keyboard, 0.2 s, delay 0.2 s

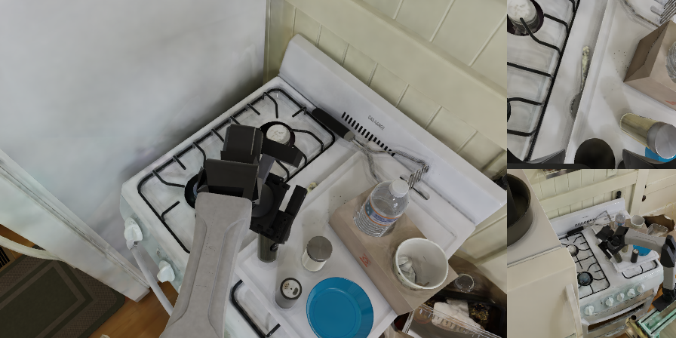R 30 671 230, 43 88 21, 81 -27 -53, 74. Camera 815, 0 88 47, 100 -1 0

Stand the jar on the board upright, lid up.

> x1
